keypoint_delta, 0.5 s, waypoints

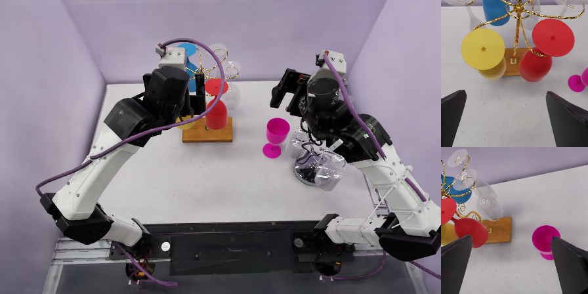R 177 522 495, -9 25 96, 96 29 1, 91. L -113 541 500, 7 42 90, 100 -5 -6, 91. Camera 954, -2 84 53, 100 2 0

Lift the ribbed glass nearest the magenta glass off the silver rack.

R514525501533562492500535474
